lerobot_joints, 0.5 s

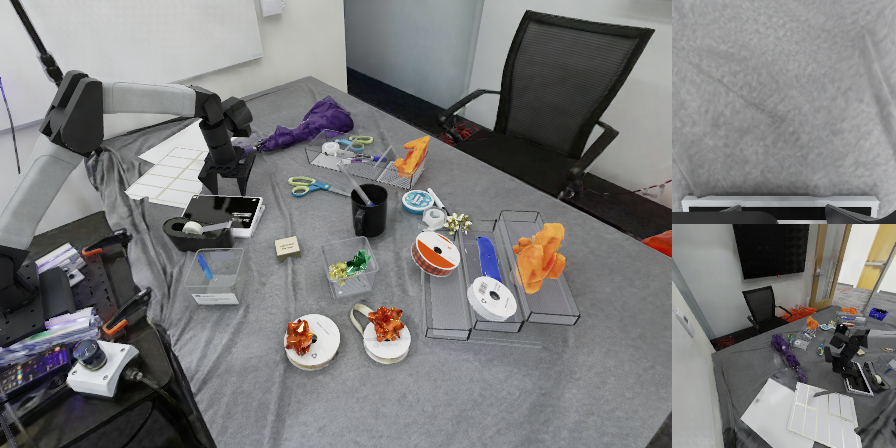R joints 12 144 120 -60 -5 -34, 465 90 35, 9 11 -99, 72 -69 -1, 73. Camera 269 -727 623, 40 63 -67, 81 -58 -6
{"j1.pos": 12.0, "j2.pos": 144.5, "j3.pos": 120.4, "j4.pos": -59.7, "j5.pos": -5.4, "j6.pos": -33.7, "grip.pos": 99}

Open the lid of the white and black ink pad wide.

{"j1.pos": 7.2, "j2.pos": 129.7, "j3.pos": 113.4, "j4.pos": -71.5, "j5.pos": -2.9, "j6.pos": -38.7, "grip.pos": 100}
